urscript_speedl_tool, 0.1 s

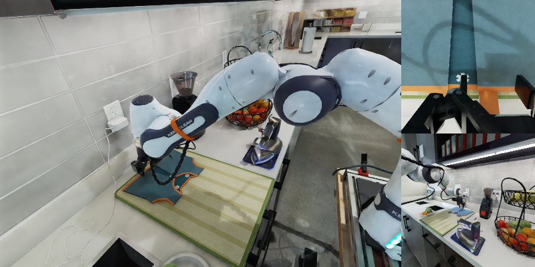R -268 562 610, -21 97 13, -52 0 -86, 61. Camera 603, -4 54 84, 100 7 0

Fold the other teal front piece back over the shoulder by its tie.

speedl(in_tool([0.095, -0.004, -0.242, 0.00, 0.00, 0.00]), a=5)
rq_move(80)
